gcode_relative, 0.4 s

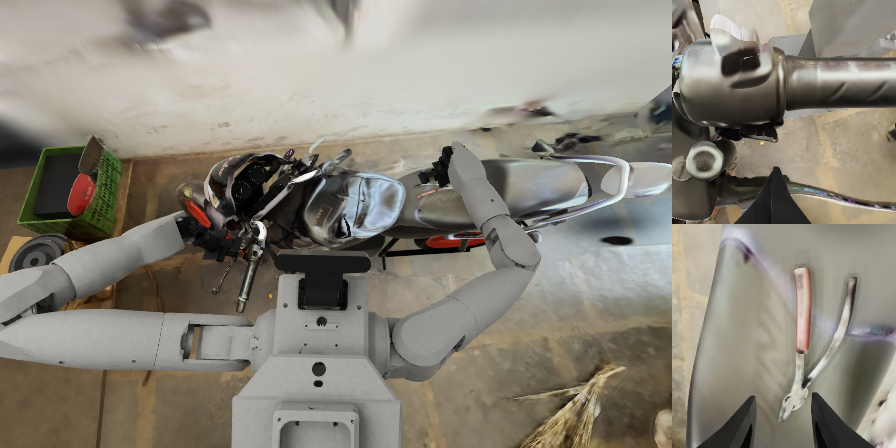R 646 -454 1033, -5 -4 -100, 94 33 -6, 33. L 279 307 1188, -17 -47 -87, -98 17 10, 0. Camera -7 -21 2316, 34 -1 -94, 2 -100 1

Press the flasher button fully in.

T1 G91 G1 X0.0 Y0.0 Z0.0 A0.0 B0.0 C0.0 S34.4
T2 G91 G1 X4.0 Y-7.6 Z-1.8 A-0.5 B-0.4 C0.2 S0.0
